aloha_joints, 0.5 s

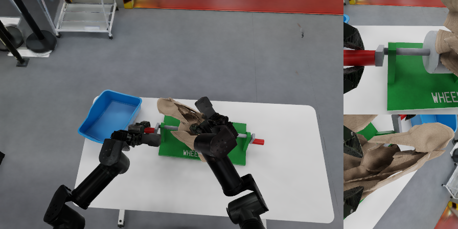R joints -48 -5 29 -92 55 87 81, 608 -91 224, 49 32 -81, 62 -79 6, 53. L joints -48 36 -52 -96 -29 30 -59, 611 134 137, 50 -28 -82, -83 11 -55, 27. Camera 79 2 1354, 45 2 -89, -1 -100 -2
[-0.831, 0.632, -0.912, -1.669, -0.514, 0.525, -1.030, 0.28, -0.837, -0.082, 0.509, -1.598, 0.960, 1.516, 1.409, 0.56]

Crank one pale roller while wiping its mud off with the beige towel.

[-0.920, 0.576, -0.919, -1.555, -0.505, 0.486, -1.061, 0.00, -0.821, -0.071, 0.495, -1.592, 0.954, 1.497, 1.385, 0.15]
